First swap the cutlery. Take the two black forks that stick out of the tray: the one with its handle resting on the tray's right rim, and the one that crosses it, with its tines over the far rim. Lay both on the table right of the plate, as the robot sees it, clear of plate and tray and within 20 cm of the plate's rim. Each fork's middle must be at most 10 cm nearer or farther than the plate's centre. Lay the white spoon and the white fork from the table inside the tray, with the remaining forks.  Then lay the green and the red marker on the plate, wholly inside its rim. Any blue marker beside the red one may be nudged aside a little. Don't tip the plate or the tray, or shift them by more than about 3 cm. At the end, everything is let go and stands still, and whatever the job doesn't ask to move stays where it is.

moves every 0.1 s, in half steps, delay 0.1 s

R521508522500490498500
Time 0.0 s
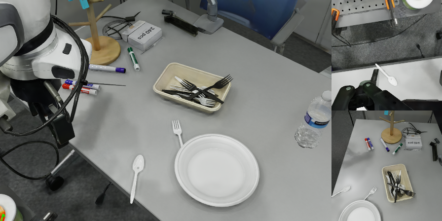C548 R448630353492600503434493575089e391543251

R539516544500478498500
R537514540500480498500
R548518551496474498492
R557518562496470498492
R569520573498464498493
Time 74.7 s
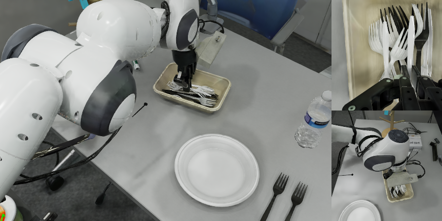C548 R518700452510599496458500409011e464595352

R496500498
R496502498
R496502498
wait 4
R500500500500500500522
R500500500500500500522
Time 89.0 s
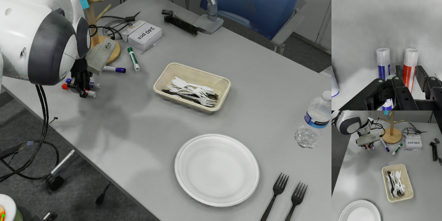C548 R435708455500600500473500404028e441577356

hold
hold
R502498500500500500472
R500498500500500500472
R500498500500500500475
R500498500500500500483
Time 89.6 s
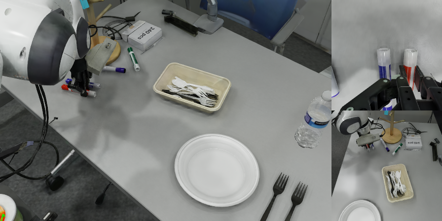C548 R435708455500600500473500404018e441577356

R500498500500500500483
R500498500500500500483
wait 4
R499466494
R501436488
R517404474498504500490
R533384452496508500490
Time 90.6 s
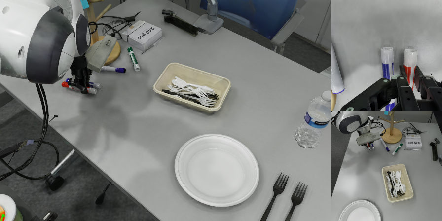C548 R436703457501600502473502404017e441573354

R550402430494520503490
R563430414494530505490
R558460413494532505490
R556480409494532505490
R554488411496530504490
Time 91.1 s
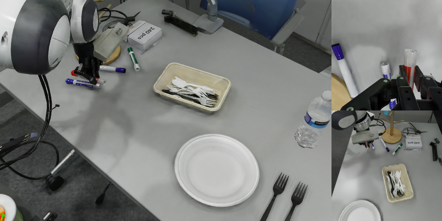C548 R450690447502600500457501410017e444562346

R556488413498532504490
R542488429498524504490
R546486428500524504490
R548486428500526504490
R556486423500530502490
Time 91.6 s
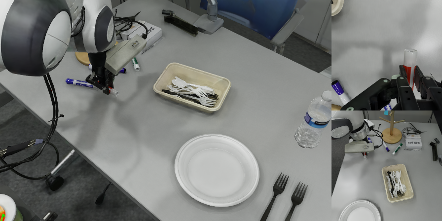C548 R460689437501600500444501417017e446557340

R545488432500524502490
R545488432500524502490
R546488430500526504490
R554490425500530504490
R543490435500524504490
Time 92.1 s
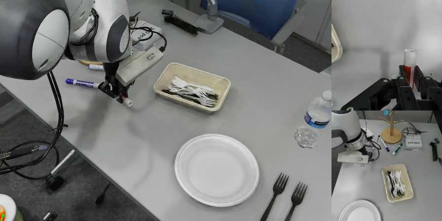C548 R472688427501600499431501428017e448553335

R545492434500524504490
R547492432500526504490
R552494428502530502490
R541494439502524502490
R543494437502524502490
